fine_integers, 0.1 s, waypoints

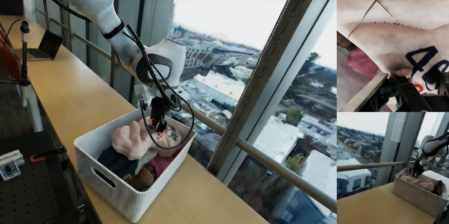R 657 0 148, 0 0 -100, 36 93 0, 38. Camera 304 -414 552, 61 63 -49, 78 -58 22
65690,19,14784,5785,30862,53,3762

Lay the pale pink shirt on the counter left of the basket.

65602,30,15237,5765,30861,47,2
